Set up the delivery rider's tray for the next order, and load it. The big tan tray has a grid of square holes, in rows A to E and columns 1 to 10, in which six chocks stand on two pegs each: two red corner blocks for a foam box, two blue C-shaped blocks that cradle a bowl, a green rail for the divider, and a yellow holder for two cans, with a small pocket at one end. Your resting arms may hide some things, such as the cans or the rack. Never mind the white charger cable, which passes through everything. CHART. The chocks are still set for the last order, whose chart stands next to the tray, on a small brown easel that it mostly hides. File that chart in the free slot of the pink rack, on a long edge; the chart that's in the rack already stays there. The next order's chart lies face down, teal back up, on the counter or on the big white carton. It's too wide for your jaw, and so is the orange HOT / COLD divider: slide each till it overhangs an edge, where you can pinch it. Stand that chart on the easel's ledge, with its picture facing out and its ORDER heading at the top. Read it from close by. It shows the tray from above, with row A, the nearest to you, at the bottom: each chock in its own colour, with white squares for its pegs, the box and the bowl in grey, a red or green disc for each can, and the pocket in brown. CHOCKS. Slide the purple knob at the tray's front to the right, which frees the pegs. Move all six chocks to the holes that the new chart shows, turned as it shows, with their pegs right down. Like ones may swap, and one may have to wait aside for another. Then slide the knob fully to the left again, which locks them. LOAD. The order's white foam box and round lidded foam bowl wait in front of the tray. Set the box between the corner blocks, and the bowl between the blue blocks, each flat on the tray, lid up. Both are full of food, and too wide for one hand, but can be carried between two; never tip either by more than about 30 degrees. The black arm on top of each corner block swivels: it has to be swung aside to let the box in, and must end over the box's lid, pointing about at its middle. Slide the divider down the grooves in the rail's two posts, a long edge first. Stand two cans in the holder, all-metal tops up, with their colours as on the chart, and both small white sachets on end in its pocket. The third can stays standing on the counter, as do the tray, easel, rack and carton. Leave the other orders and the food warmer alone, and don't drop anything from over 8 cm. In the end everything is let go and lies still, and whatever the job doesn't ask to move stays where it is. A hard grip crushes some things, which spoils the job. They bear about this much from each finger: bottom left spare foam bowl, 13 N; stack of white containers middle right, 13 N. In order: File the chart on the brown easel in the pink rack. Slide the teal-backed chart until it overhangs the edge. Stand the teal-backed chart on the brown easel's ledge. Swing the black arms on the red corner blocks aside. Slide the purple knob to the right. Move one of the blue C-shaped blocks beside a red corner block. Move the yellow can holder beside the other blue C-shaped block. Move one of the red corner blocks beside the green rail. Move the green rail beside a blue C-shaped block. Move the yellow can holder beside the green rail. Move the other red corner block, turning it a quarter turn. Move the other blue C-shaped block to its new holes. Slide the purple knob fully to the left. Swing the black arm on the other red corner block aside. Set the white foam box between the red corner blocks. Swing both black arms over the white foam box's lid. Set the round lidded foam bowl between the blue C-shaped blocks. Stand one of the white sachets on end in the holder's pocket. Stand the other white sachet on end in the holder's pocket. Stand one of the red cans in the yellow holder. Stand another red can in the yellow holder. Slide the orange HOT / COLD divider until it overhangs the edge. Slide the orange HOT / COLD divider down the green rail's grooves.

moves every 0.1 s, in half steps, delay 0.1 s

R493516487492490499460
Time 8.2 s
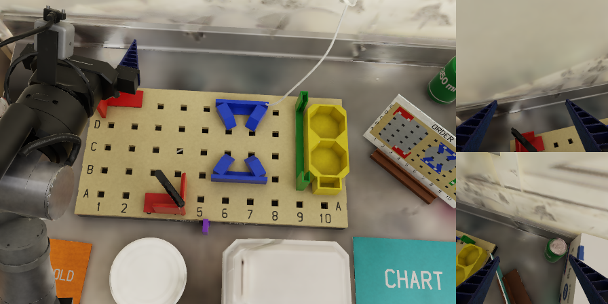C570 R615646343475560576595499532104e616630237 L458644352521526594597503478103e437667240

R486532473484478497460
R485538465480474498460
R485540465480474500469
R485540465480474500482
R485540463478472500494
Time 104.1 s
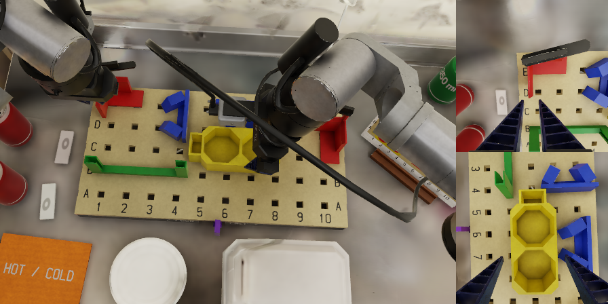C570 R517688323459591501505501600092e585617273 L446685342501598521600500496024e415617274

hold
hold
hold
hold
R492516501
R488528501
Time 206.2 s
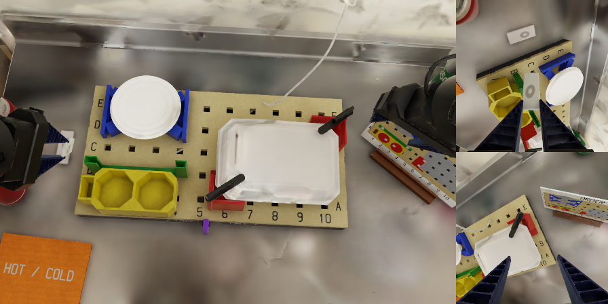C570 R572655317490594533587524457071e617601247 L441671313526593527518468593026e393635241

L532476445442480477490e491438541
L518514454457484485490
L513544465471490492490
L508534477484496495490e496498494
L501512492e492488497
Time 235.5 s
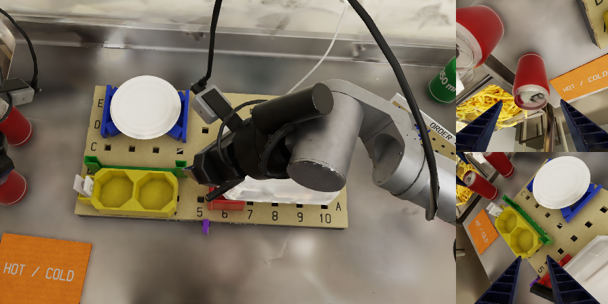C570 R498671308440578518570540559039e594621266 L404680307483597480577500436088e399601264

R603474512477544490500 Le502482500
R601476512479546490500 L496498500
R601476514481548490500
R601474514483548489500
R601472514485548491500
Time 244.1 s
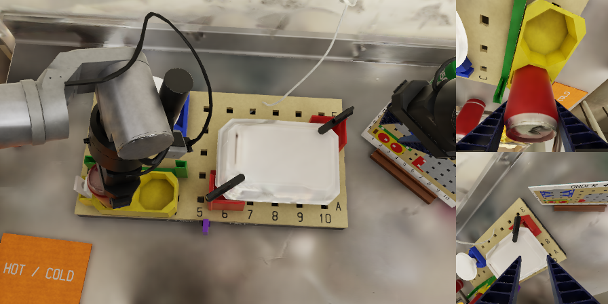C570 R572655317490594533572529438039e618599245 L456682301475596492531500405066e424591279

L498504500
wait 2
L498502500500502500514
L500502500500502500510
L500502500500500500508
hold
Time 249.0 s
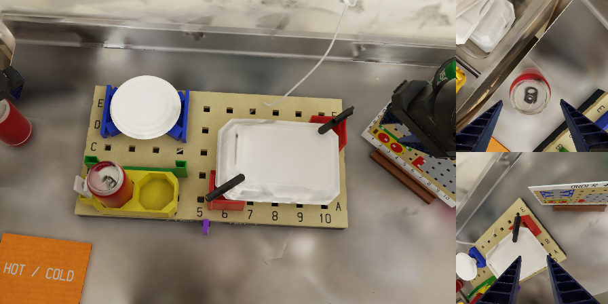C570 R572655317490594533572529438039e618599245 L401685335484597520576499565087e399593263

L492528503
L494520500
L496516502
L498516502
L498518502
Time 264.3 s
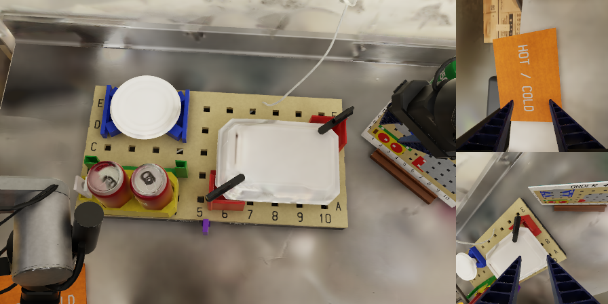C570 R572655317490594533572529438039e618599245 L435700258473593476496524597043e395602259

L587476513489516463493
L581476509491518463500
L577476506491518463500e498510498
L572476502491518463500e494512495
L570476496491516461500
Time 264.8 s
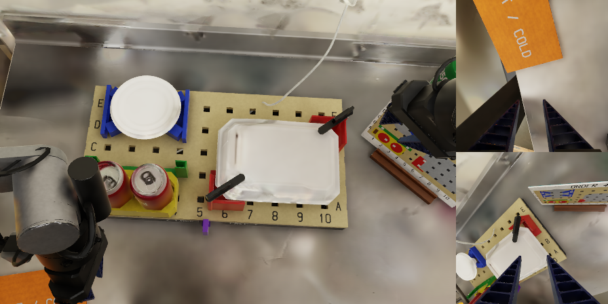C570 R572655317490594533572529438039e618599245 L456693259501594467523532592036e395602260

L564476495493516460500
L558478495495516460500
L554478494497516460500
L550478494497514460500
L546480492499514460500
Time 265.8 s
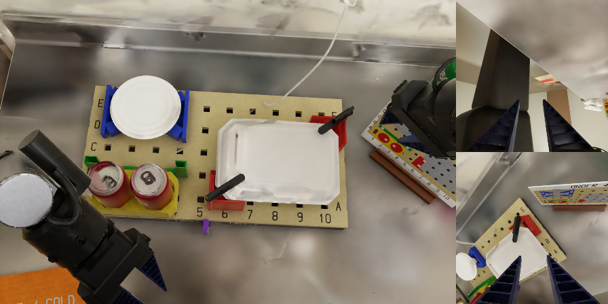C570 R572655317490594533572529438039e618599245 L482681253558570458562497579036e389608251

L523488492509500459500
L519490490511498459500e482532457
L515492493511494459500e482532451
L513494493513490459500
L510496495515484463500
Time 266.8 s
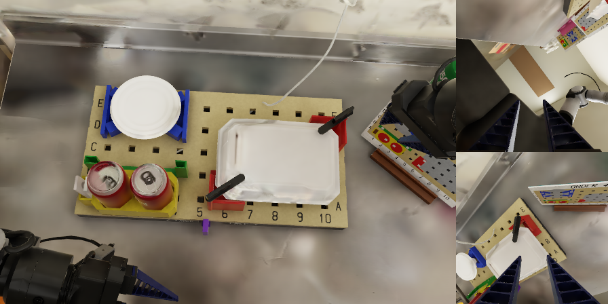C570 R572655317490594533572529438039e618599245 L488676251597523491522437575036e383621224

L480508504519466482500
L476508504519464486500e511528395
L470512506519460490500e519524386
L464514507520458494500
L458516505516458501500
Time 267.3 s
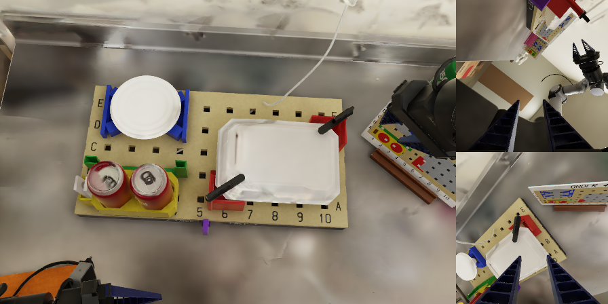C570 R572655317490594533572529438039e618599245 L482678252596510527491422562036e387626199

L454518506514458503500
L446522504513458507500e559506385
L442524503511458511500e571506384
L434528499507458515500
L431532496505460518500
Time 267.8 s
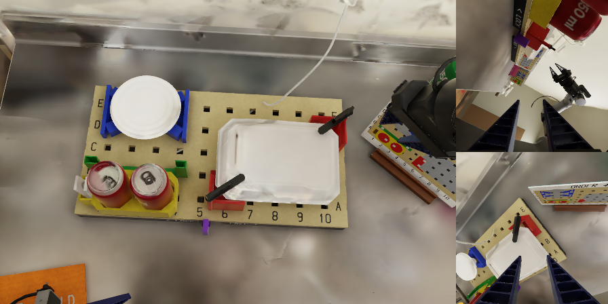C570 R572655317490594533572529438039e618599245 L468684253578511562477414545036e400626173

L427534490502460520500
L424536484500460522500e584486425
L422540476496462524500e591484430
L417540473494462527500
L415542461490464529500
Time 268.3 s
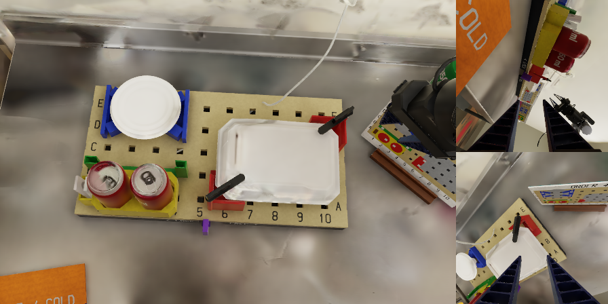C570 R572655317490594533572529438039e618599245 L448693249548525584481409538036e419622156

L416544453486466527500
L415546445482468528500
L417544439482470528500e572482474
L429538442484474521500e563488481
L440532449483478517500
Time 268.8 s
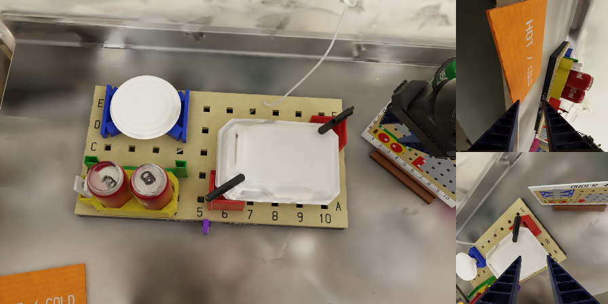C570 R572655317490594533572529438039e618599245 L428704236515545588491412546036e433617149

L468516473491490511500
L491504493
hold
hold
L503508512
L506514524500498500500
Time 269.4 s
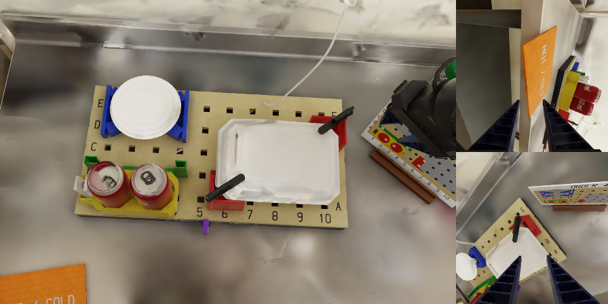C570 R572655317490594533572529438039e618599245 L423707233509549587494413550036e437616148

L508516529
L508512527
L508510521
L507506513
L505506512
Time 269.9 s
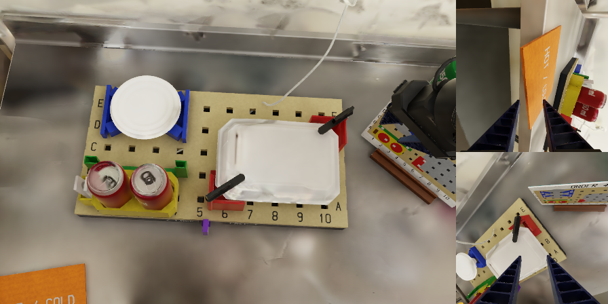C570 R572655317490594533572529438039e618599245 L424710238508549587493413550036e437620149

L505506512
L505508514500498500500
L505508514
L507506513
L505504510502500498464
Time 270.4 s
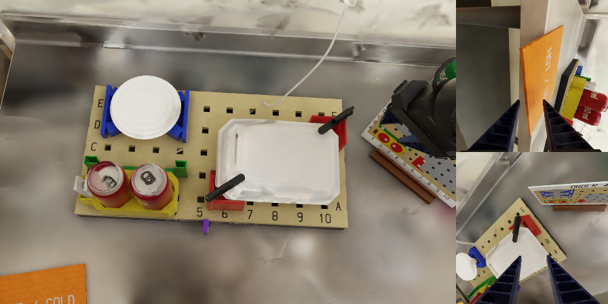C570 R572655317490594533572529438039e618599245 L425712241507549587493414550036e436622150

L504502504502500498464
L502500500500500500479
L500502500500500500486
L500502500500500500487
L500504498498500500487
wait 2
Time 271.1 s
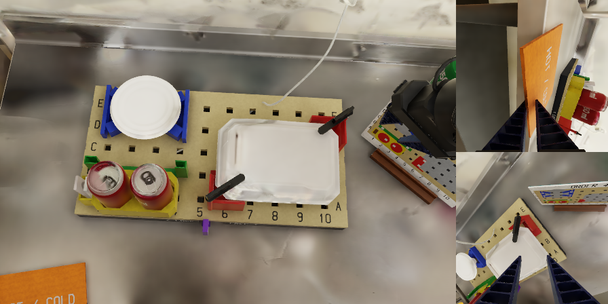C570 R572655317490594533572529438039e618599245 L425712242507548587492413549014e436622150

hold
hold
L500476502
L500450506
L499422516
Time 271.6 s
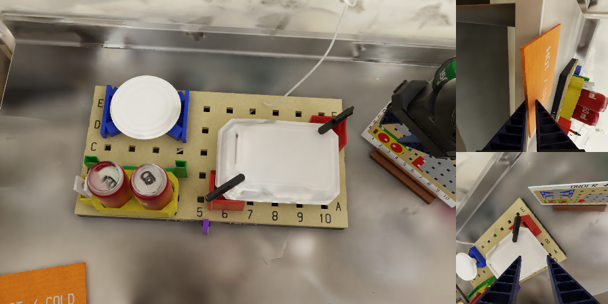C570 R572655317490594533572529438039e618599245 L425707242507549587492414550011e436619149

L500410522504502500490
L519408537516510501493
L538414549526518502500
L555412560534524501500
L561414563538528501500
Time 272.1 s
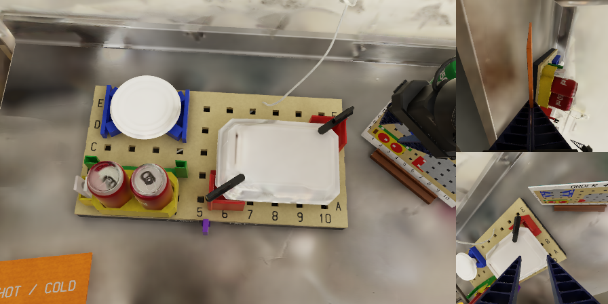C570 R572655317490594533572529438039e618599245 L432686251517536592498407537004e435612148

L565418561540530501497
L565420555540530503497
L568426541538530503497e491548513
L571430528537532505497e491548515
L570434520535534505497
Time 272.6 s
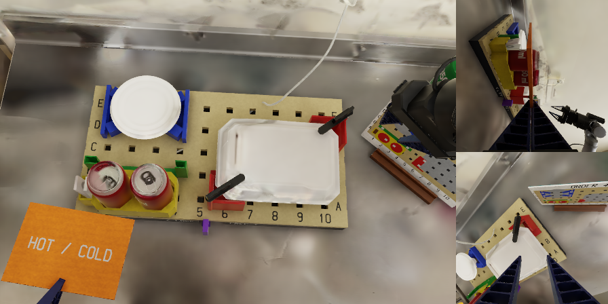C570 R572655317490594533572529438039e618599245 L449668263541506591506400504004e431622151

L572438516535536505497
L573448508533536507497
L572454500533536507497e484554529
L572462494531538508497e487558533
L566468495529538508497
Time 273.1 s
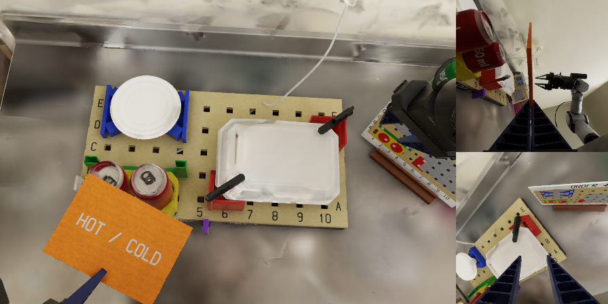C570 R572655317490594533572529438039e618599245 L468657264569487572509404474004e424634159

L561480491527538510497
L561488489525540510497
L555494489523540512497
L551498490523542512497e468552573
L548504494523542514497e471554583
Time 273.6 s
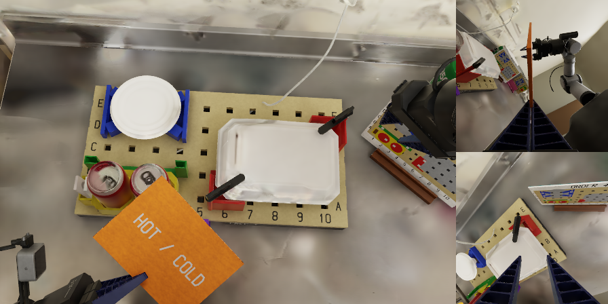C570 R572655317490594533572529438039e618599245 L482656261591485539506412452004e413645175

L542506503523540514497
L537508507519540516497
L533508511520540518497
L528506518522538520497
L524504524522538520497
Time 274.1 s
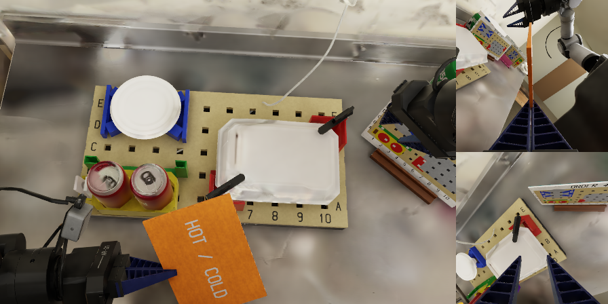C570 R572655317490594533572529438039e618599245 L491659264600497504500423436004e404653202

L523498532520538522497
L521492540522536526497
L518484545524532528497
L516480547522530528497
L514474549525528530497
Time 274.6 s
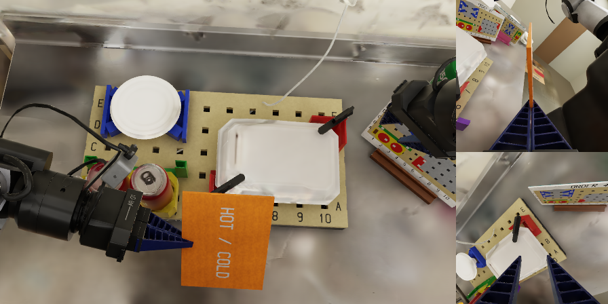C570 R572655317490594533572529438039e618599245 L496657275595523477496436424004e402648236

L512468553527526532497
L510460553527524532497
L510458553527520534497e541428605
L508454552529516534497
L508450548529516534497
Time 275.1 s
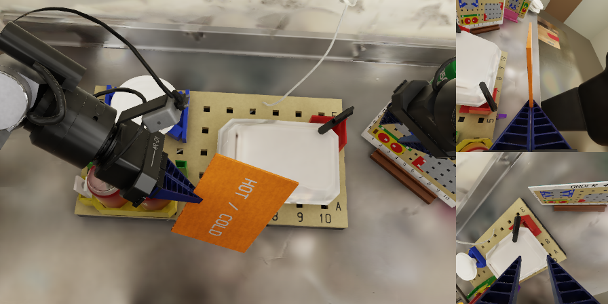C570 R572655317490594533572529438039e618599245 L499648289577556470498455411004e410631264

L504452546529512536497
L502452544531510536497
L495456539531508536497e529394538
L493458537529506536497e526390526
L481464536529504538497
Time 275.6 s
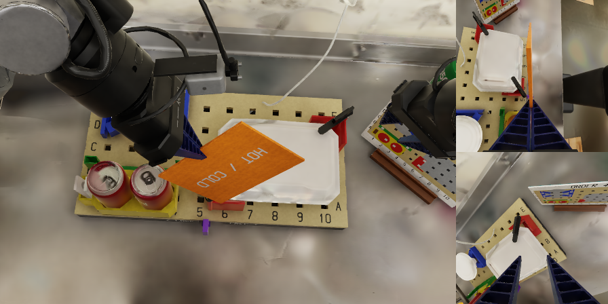C570 R572655317490594533572529438039e618599245 L498637301553584484502480402004e420608278

L477470532529504538497
L468478529527504538497
L460486525525504540497e520426498
L447498518520504543497e511432493
L435508513518504545497
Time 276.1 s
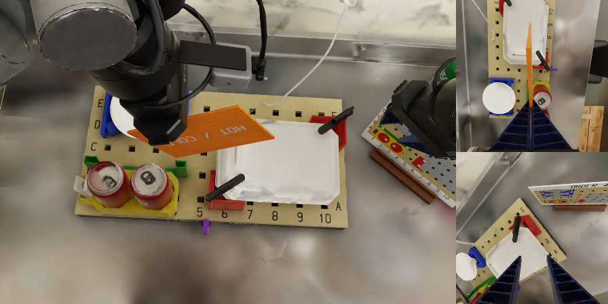C570 R572655317490594533572529438039e618599245 L489633310520598505503505400004e426590280

L422520504512504545497
L413526497508504546497
L413532495501504542497e493464487
L417532493497504538497
L450536504492502523497
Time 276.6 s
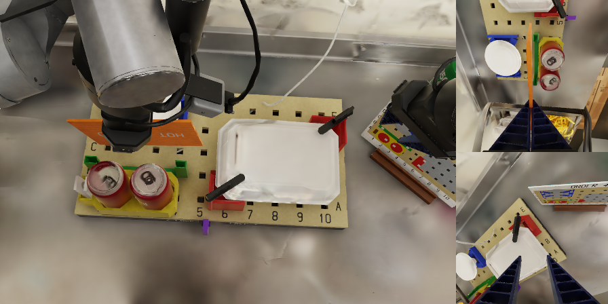C570 R572655317490594533572529438039e618599245 L468640310483598511497510401004e427583278

L481540518485502509497
L495548512486500503497e514500505
L496552504492498501497e504494500
L494546500
L496546498494500502497
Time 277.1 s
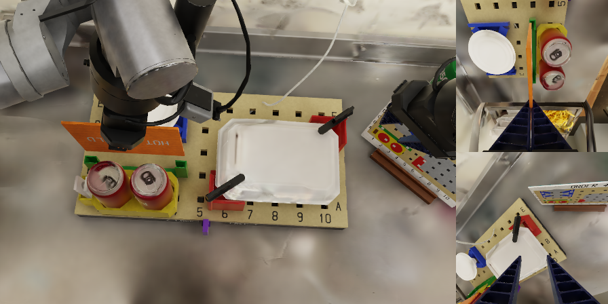C570 R572655317490594533572529438039e618599245 L467652314480598503496503400004e429583279

L496530494
L498510496e502492498
Le500488496
L496496498
L498498496
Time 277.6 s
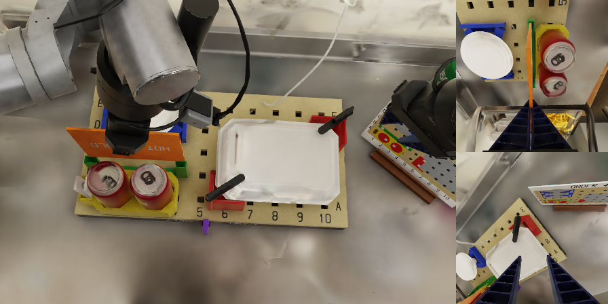C570 R572655317490594533572529438039e618599245 L466656313479598501496501400004e430584280

L498498496
hold
hold
L500508496
L500516496
L498520498
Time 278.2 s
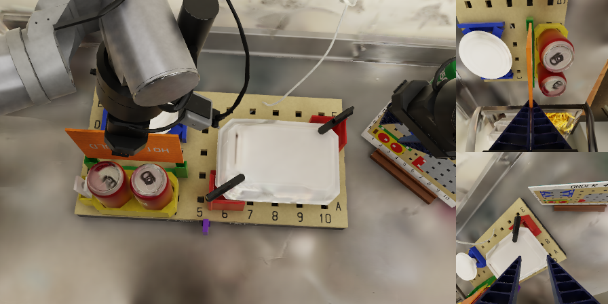C570 R572655317490594533572529438039e618599245 L466657313479598501495500400004e430584279

L498520500e506486498
L498524500e508484497
L496524502
L496534500
L500538500
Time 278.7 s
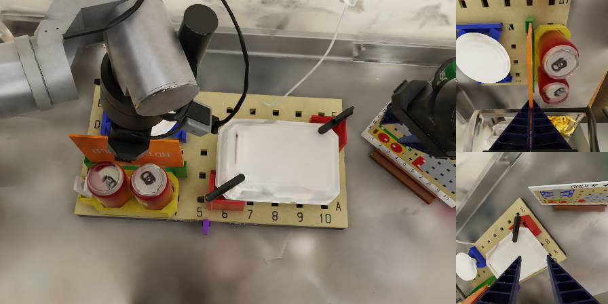C570 R572655317490594533572529438039e618599245 L465663313478598502496501400004e430584279

L506538498
L516530497
L520530496
L524530496500502494497e510502503
L528532496500502494497e512500503
